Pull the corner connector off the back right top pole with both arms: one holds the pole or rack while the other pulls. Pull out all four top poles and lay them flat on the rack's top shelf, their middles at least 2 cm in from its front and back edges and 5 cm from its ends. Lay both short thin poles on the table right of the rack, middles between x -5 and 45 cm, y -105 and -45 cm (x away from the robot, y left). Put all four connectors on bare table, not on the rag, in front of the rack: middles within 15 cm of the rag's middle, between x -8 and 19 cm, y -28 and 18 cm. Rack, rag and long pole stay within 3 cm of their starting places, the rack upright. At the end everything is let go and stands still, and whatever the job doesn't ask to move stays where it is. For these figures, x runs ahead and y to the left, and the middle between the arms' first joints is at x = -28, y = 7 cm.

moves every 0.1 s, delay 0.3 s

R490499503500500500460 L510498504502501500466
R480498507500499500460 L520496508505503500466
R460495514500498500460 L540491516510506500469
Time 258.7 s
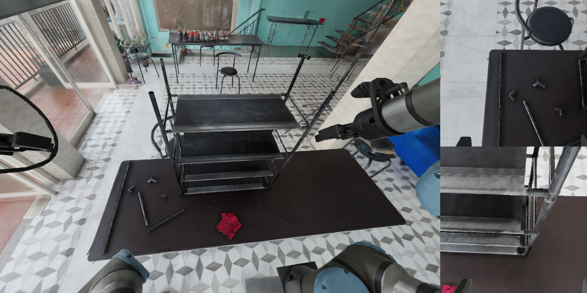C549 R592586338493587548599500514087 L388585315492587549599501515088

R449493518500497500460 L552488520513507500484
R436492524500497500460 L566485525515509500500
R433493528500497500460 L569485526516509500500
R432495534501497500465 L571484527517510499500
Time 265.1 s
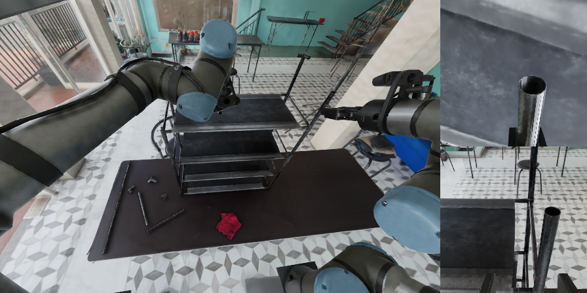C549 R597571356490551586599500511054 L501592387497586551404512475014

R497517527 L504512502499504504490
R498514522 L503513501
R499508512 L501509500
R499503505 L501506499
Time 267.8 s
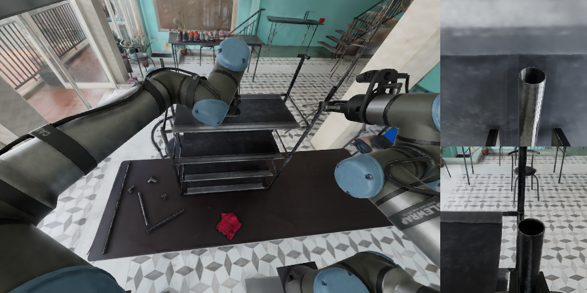C549 R597574371491550586599499511015 L505600389494586550401500489046

L500503499
L500503499
L500503499
L500503499
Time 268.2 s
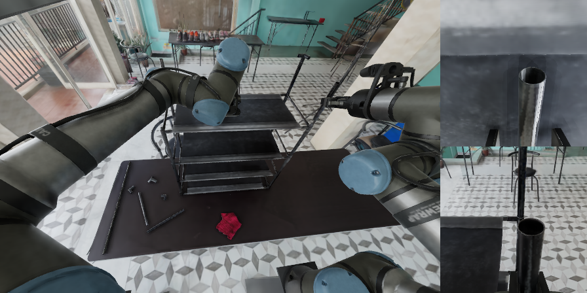C549 R597572371491550586599499511015 L505600389494586550401500489046

L500503499
L500503499
L500503499
L500503499
L500503499
L500503499
L500503499
R495501501499495494490 L499493497
R489502503499490488490 L499482495
R478503507498481476490 L487470497503502500500
R470505510497475468490 L475462499507503500500
R463506512497468460490 L451466505513504500500
R461507513497465458490 L437472509516505500500
R459508514497463456490 L426476512519506500500
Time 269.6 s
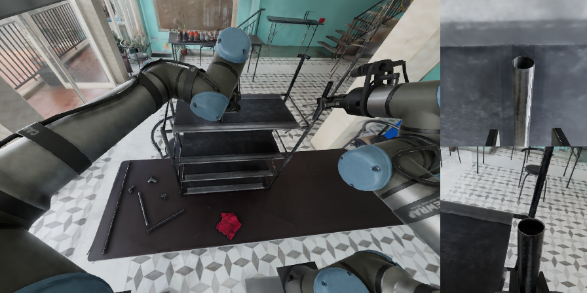C549 R591572373487555583592475531015 L501592388495585553400500491046

R459509514498463457490 L427475512519506500500
R459511513498462457490 L426476512519506501500
R459512513499461458490 L426476512519506501500
R459513513499460459490 L434481515517505501500
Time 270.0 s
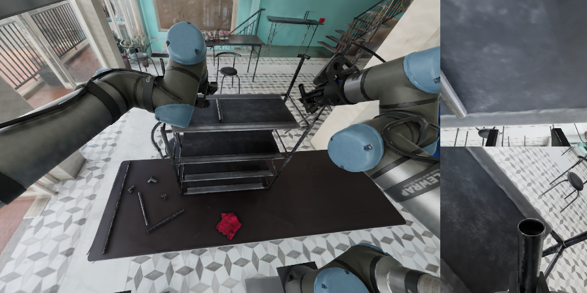C549 R577575378484566573544438565015 L477583392499572570400501498046

R459515514499458459490 L443486518515505500500
R459517514499457461490 L463498525509503500500
R458520514499456462490 L477507529506502500500
R459522513499455464490 L493515532
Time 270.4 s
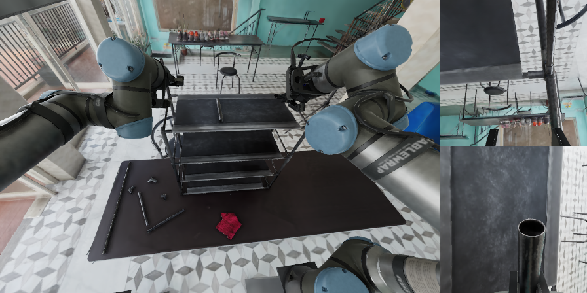C549 R562579383487575564472435570015 L452576398504554584400500505046

R458524513498454464490 L497516532
R462523512498457467490 L501514528
R463522512498459470490 L501512523
R473518509499470478490 L501505513
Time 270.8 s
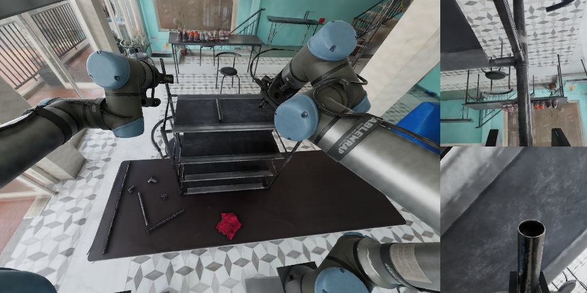C549 R547587388490582556414464537015 L447580409506550586400500507046

R480516507499478484490 L500501505
R489513503499488490490 L500498500
R492513502499491493490
R496511501500496497490
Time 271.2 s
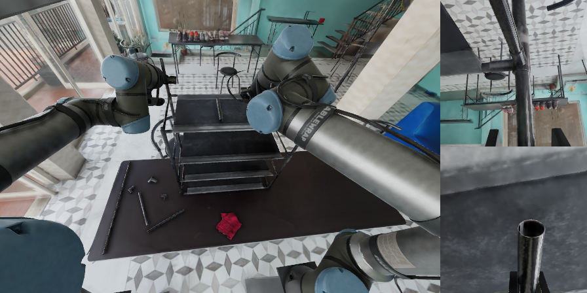C549 R537593391494586551400494497015 L447583414506550586400500507046

R498512501
R499509500
R499505500
R499502500
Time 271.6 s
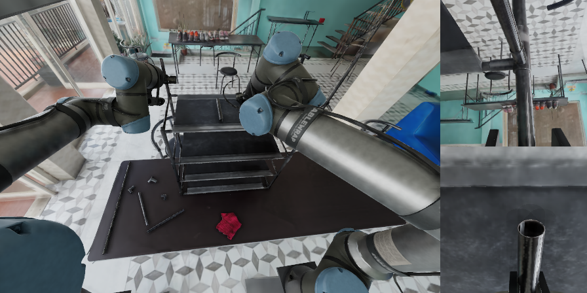C549 R535597392495586550401500489015 L447583414506550586400500507046

R499502500
R499502500
R499502500
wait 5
R500501500500500500531 L500499501500500500460
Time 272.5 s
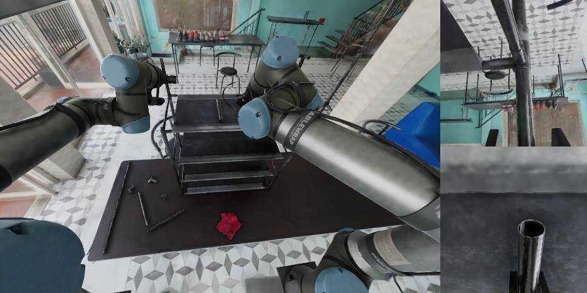C549 R535598392495587550401500489015 L447583414506550586400500507046

R500501500500500500531 L501498501500500500460
R500503500500500500531 L501498501500500500460
R500504500500500500522 L501499501500500500472
R500505500500500500509 L501499501500500500486
R500504500 L501499501500500500486
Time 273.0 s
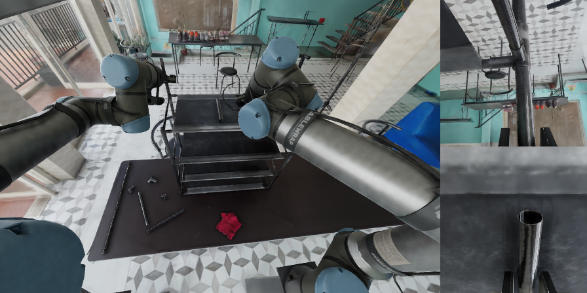C549 R535599392495587550401500489036 L447583415506550586400500507015

R500502500 L501498501500500500486
L501496501
L500493500
L500490500
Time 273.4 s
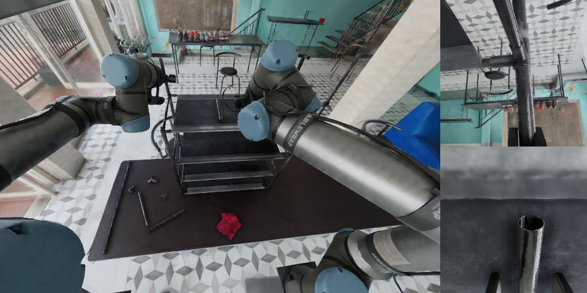C549 R534600392495586550401500489045 L447583415506550586400500507015

L500484500
L500481500
R500498500 L500484500
R500495500 L500486500
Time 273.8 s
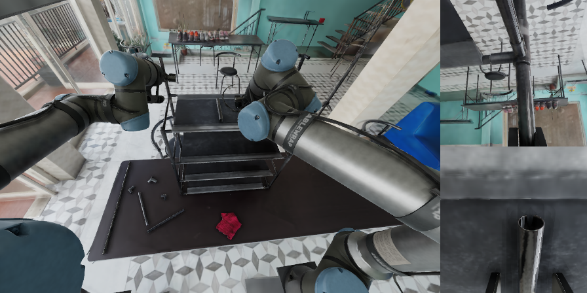C549 R535600392495586550401500489045 L447580415506550586400500507015

R500495500 L500491500
R500496500 L500496500
hold
hold
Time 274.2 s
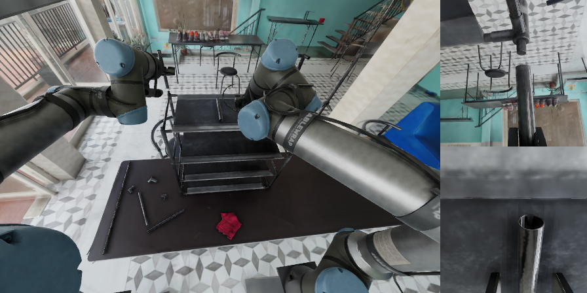C549 R535599392495587550401500489045 L447575415506550586400500507015

hold
hold
hold
hold
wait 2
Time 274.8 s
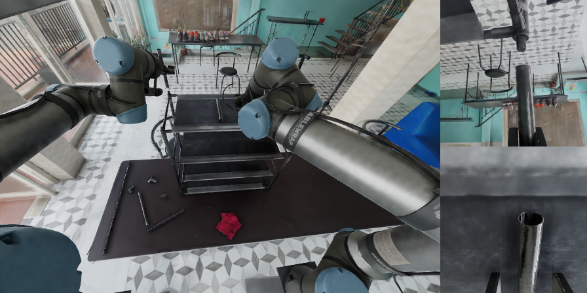C549 R535599392495587550401500489045 L447575415506550586400500507015

R501489499 L506500498499495494490
R501478497 L512501496497490488490
R515468500503500501500 L525502493495480477490
R528468505507500501500 L532502491493473469490
R551472516512499502500 L539504489493467463490
R564479523516499502500 L539506489492466462490
R574483528518498502500 L541508489493466462490
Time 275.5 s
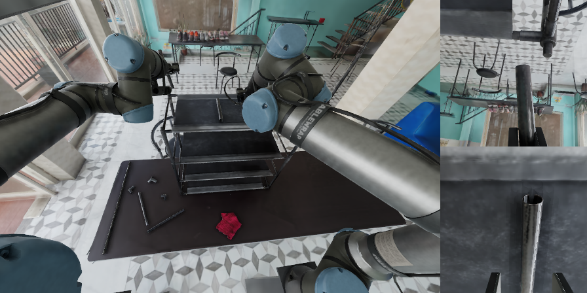C549 R539589392494585553401500489045 L454575412500554584404525484015

R573483527518499502500 L541507489493466462490
R573483527518498502500 L541509489494465462490
R573483527518499502500 L540509489494464463490
R567488529516499502500 L540511489495463463490
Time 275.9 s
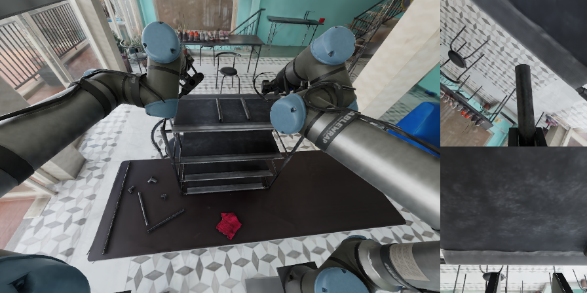C549 R563581401491571570401500487045 L469576408494564577442560445015

R558493531513499502500 L541511489495463464490
R537504533509499501500 L541513489496463465490
R521510534506499500500 L541514489496462466490
R505518534 L541517488497461467490
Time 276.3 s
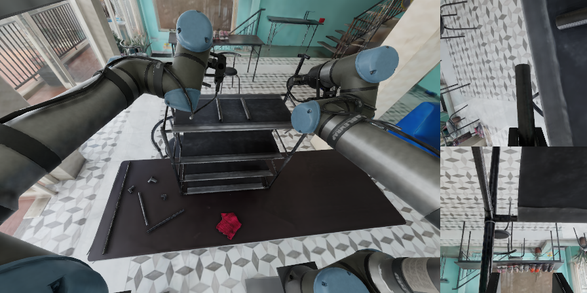C549 R588575411488555583401500485045 L483579403492573568506569428015

R500519534 L541518488497460468490
R496518529 L542520488497459470490
R497515524 L541521489496458470490
R499509513 L540522489496459471490
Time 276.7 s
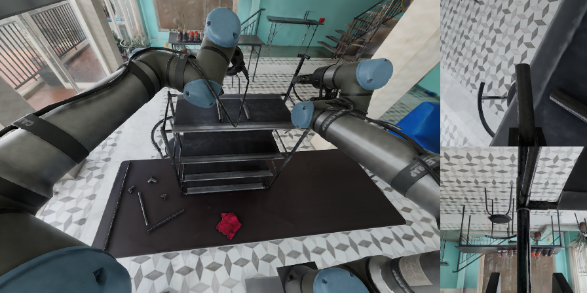C549 R593580423487550586401500484045 L498584399493579561566550444015

R500505506 L539521490496460472490
R501502501 L531518492497470479490
R501502501 L523515494498478485490
R501502501 L513514496499487491490
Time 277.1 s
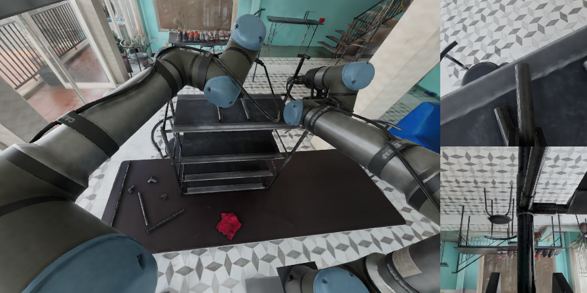C549 R592583429487550585401500484045 L513591395493585553598516487015

L510514497499491494490
L505513499499496497490
L503513500
L501510500
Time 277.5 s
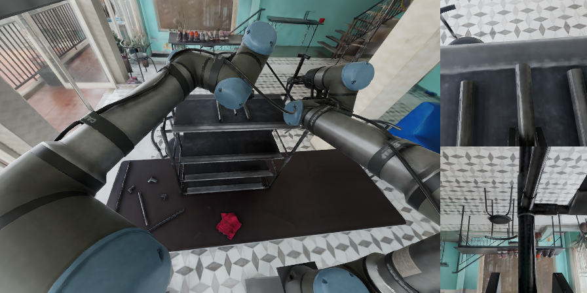C549 R592583429487550585401500484045 L519595393495586550600501509015

L500506500
L500503500
L500502500
L500502500
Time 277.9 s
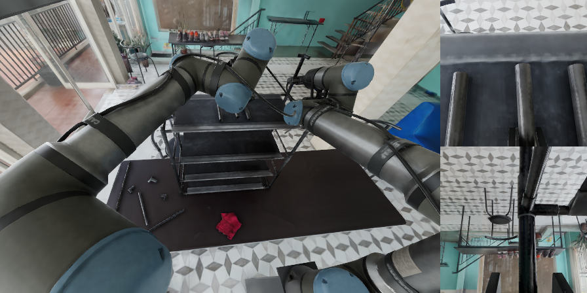C549 R592584429487550585401500485045 L519598393495587549599500510015

L500502500
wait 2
R500500500500500500460 L500502501500500500532
R500500501500500500460 L500502501500500500532
R500500501500500500460 L500504500500500500532
R500500501500500500471 L500505500500500500520
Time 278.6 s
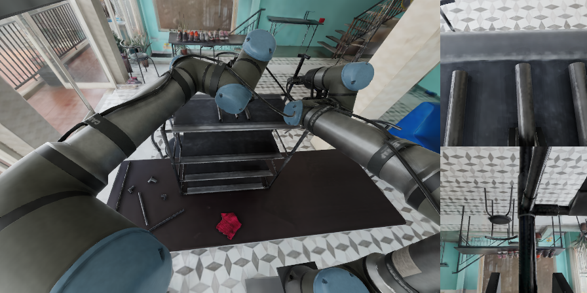C549 R592584429487550585401500484045 L519598393495587549599500510015

R500500500500500500485 L500505500500500500508
R500500500500500500485 L500502500
R500498500500500500485 L500502499
R500496500 L500502499
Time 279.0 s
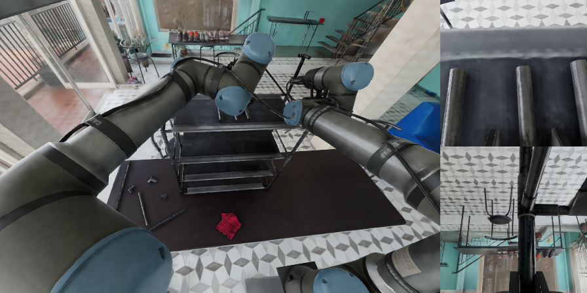C549 R592584430487550585401500484014 L520600393495587549599500510047

R500493500 L500502499
R500489500 L500502499
R500484499 L500502499
R500479499 L500502499
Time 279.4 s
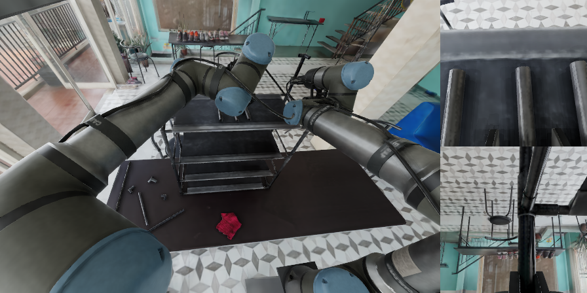C549 R592583430487551585401500484014 L520600393495587550599499510047

R500483499 L500499499
R500485500 L500496499
R500491499 L500496499
R500495499 L500497500
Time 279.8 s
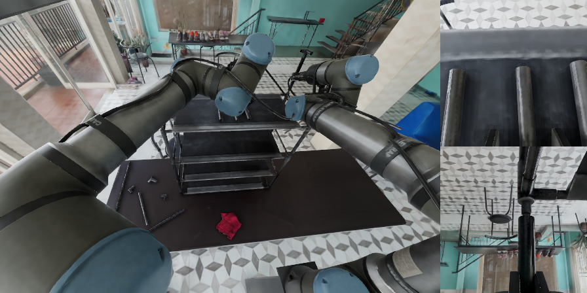C549 R592578430487550585401500484014 L519600393495587550599500510047

hold
hold
hold
hold
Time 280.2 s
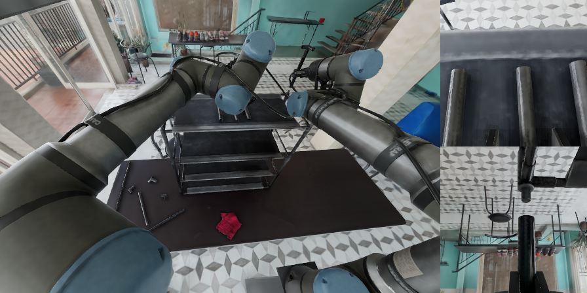C549 R592576430487550585401500484014 L519599393495587549599500510047

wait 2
R494500495500498500490 L500490498
R487500489500496500490 L501480496
R474498478500491500490 L506462493506506498500
R465497470500487500490 L512452490512511497500
R456496462500484501490 L520446488520519494500
R452497458500482500490 L525449487524523492500
R450496456500482500490 L528449487528527490500
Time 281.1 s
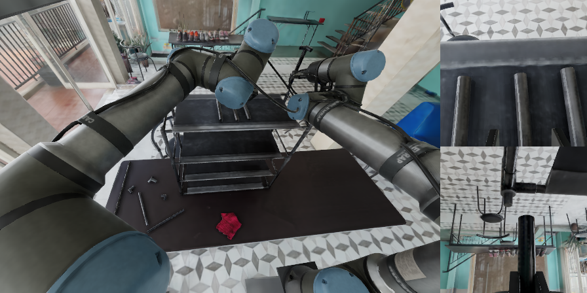C549 R584575423479550584403500475015 L521588391500584555600497504047

R450496456500481500490 L529448487528528490500
R455497460500484500490 L528447487529528490500
R459498464500485500490 L528447486528527490500
R471498474500489500490 L525451487527525491500
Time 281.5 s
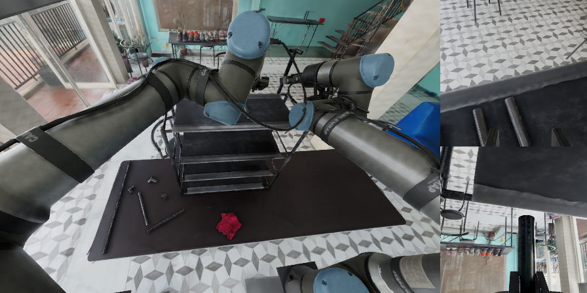C549 R567574407460550577411500454015 L531569387530560574595490470047

R479498482500492500490 L523455488525523492500
R491499492500497500490 L517468491518518494500
R495500496 L512479494512513496500
L505491498505506498500
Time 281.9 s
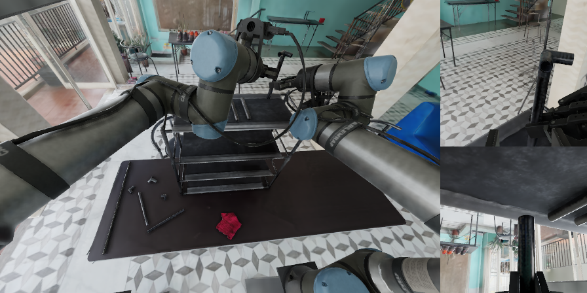C549 R555573397449550570419500441015 L541550382561528575578495438047

L502495499503502499500
hold
hold
hold
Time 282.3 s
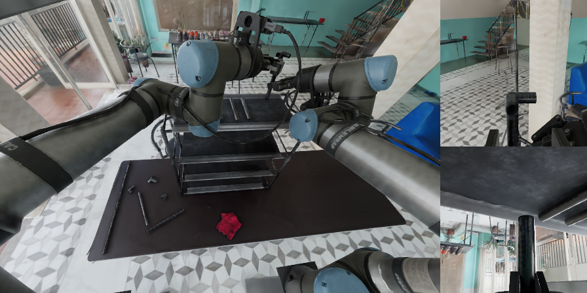C549 R554573396449550569420500440015 L544545380570517570571500429047

hold
L506501505500500500516
L511500511500500500516
L519499520500500500514
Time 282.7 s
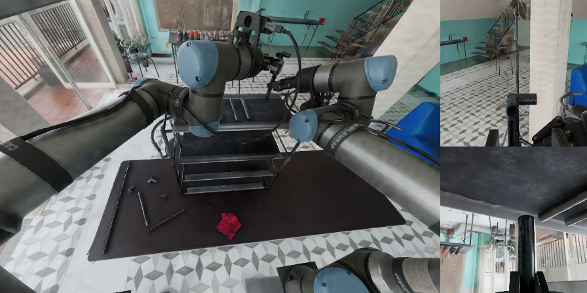C549 R554573396449550569420500440015 L544544380570517570571500429047

L523499525
L525501526
L523502523
L518503518
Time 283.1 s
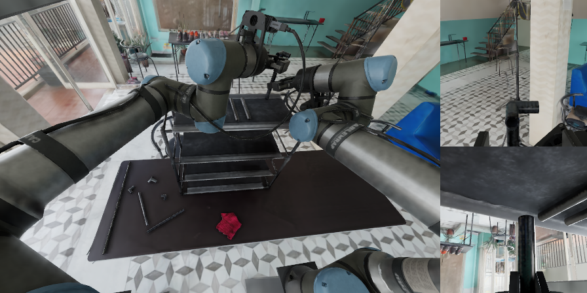C549 R554573396449550569420500440015 L550544386570517570571500429062

L515503515
L508502508
L504501503
hold
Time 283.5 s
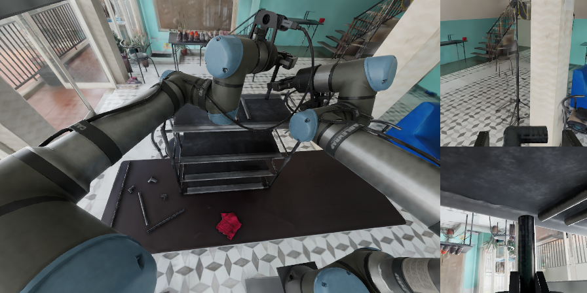C549 R554573396449550569420500440015 L557545394570517570571500429062

hold
L500500500500501500460
L500500501500501500460
L500500501500501500460
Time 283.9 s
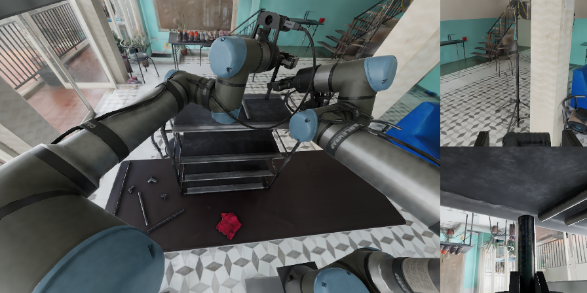C549 R554573396449550569420500440015 L558546394570517570571500429062

L500500501500500500460
L500500501500500500464
L500500501500500500464
L500498501500500500464
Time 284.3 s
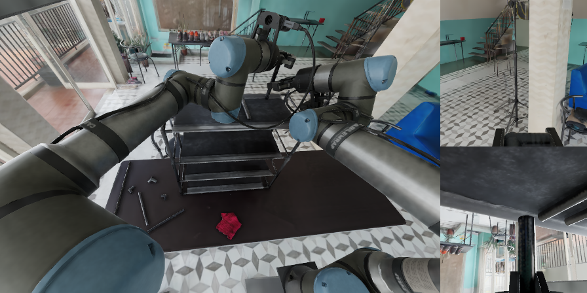C549 R554573396449550569420500440014 L558546394570517569570500429037

L500496500
L500493500
L499490500
L499485500
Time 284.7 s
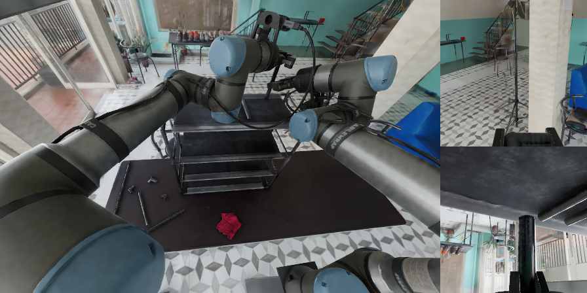C549 R554573396449550570420500440015 L558545395570518569570500429037

L499481499
L499482499
L500484499
L500490499
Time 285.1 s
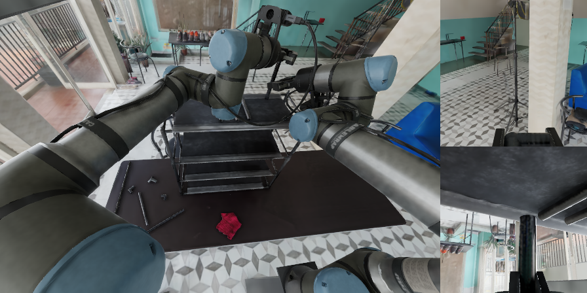C549 R554573396449550570420500440015 L558542395570518569570500429037

L500494499
hold
hold
L493501491499501502490
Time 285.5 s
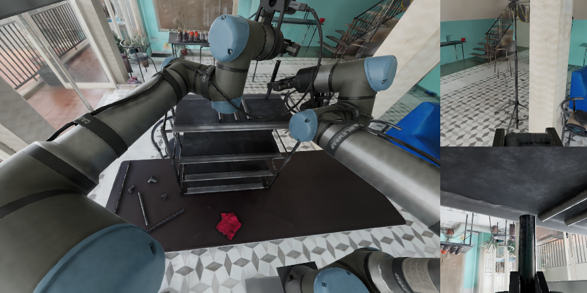C549 R554573396449550569420500440015 L558538395570517569570500429037

L486504482499501503490
L472507465498502505490
L464509455497503506490
L455510444496504508490
L453511442496504509490
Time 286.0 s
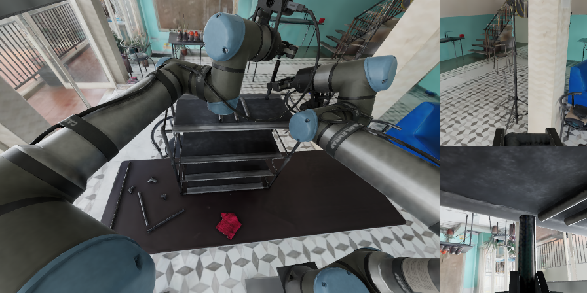C549 R554573396449550569420500440015 L553540389570521568570501428037

R500502501496506505490 L452514440496504510490
R499503501492512510490 L452516440496504510490
R498506501484523519490 L454524441495504511490
R498506500480531525490 L456529443495505511490
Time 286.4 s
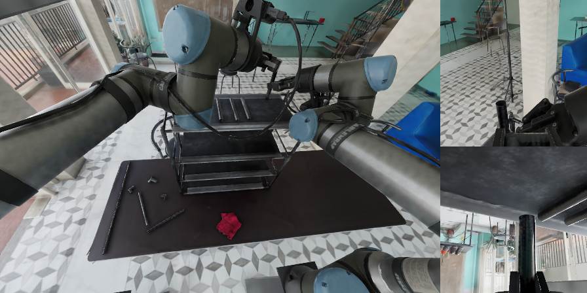C549 R554573396449550570419499442014 L536544369570532563566505425037

R498509501475538531490 L460539447494505512490
R498509501474540532490 L463545450494506513490
R498509501474541533490 L469556456493506514490
R498507500476542533490 L473561461493507515490
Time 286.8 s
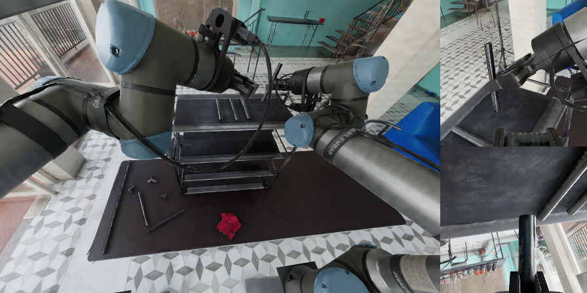C549 R553576396460554574410463478014 L520555348568546556560509420037

R498508500477543534490 L480568469493506515490
R497508501478543534490 L484571475494506515490
R497510501479543534490 L491575482494506514490
R497511501480544533490 L495576486493507514490
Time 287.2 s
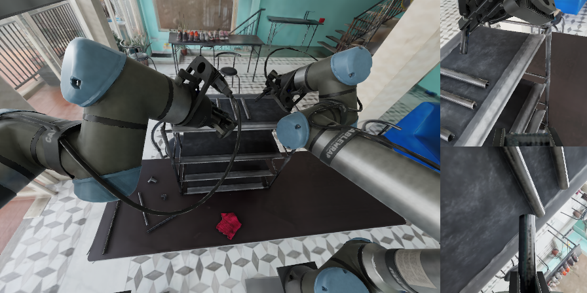C549 R552581397474564572439431539014 L509577333562564546551512415037

R497511501481545533490 L500577490493506514490
R497511502482546533490 L501578492493506514490
R497512502484548532490 L502579494494506514490
R497512501486549531490 L501578495493506514490
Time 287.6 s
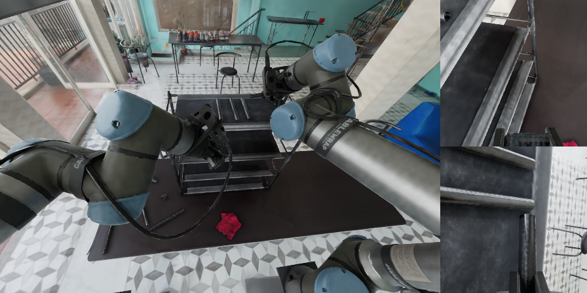C549 R551585397484573566503434575014 L506605328552577536542513410037

R496512501487550530490 L501578495494506514490
R496512501487550530490 L501578495494505513490
R496512501488546527490 L501579496494506513490
R497511501489542524490 L500578498493505513490
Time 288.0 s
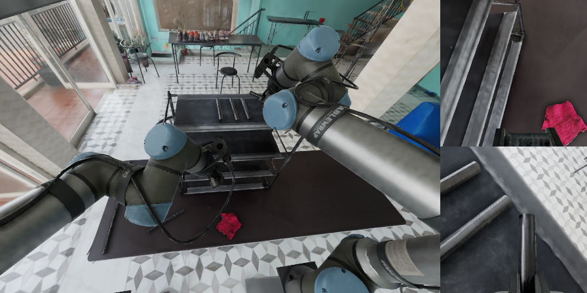C549 R550590397492580559570463561014 L507634326539588526533513407037

R499511501493529517490 L500578499494506513490
R500511501495519511490 L500578500494505512490
R500511500498507504490 L500579501494506512490
R500511501499503502490 L499578502494505512490
